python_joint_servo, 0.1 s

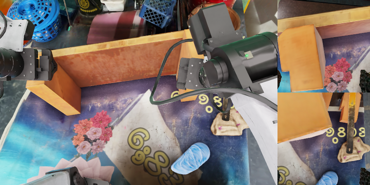R joints 27 88 98 -80 11 26, 302 -110 265, 39 -1 -92, -3 -100 0, 93. L joints 19 77 99 -85 5 11, 266 306 310, 45 7 -89, 11 -99 -2, 94. Camera 49 -32 738, 38 16 -91, 17 -98 -10
right.servo_j([0.468, 1.528, 1.710, -1.390, 0.187, 0.459])
right.gripper.move(0.093)
left.servo_j([0.329, 1.344, 1.724, -1.476, 0.087, 0.191])
left.gripper.move(0.094)

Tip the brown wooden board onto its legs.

right.servo_j([0.417, 1.644, 1.944, -1.445, 0.117, 0.268])
right.gripper.move(0.094)
left.servo_j([0.382, 1.342, 1.684, -1.432, 0.092, 0.164])
